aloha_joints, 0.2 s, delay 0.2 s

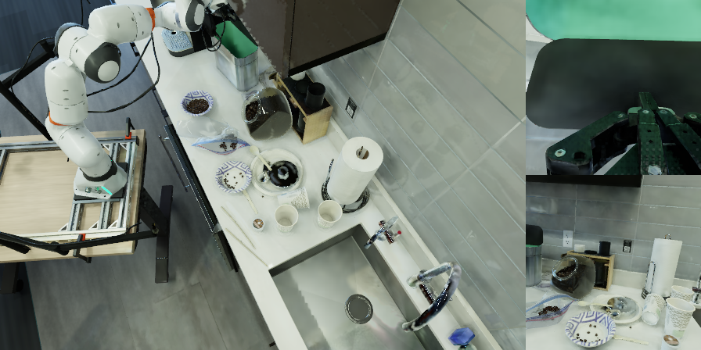R joints 41 21 3 -95 -24 158 28, 593 561 308, 58 38 -73, -56 83 -1, 0. Camera 625 -707 1307, 2 46 -89, 100 -6 0
[0.724, 0.368, 0.048, -1.664, -0.421, 2.760, 0.482, 0.00]

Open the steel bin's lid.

[0.692, 0.432, 0.087, -1.566, -0.364, 2.709, 0.406, 0.00]
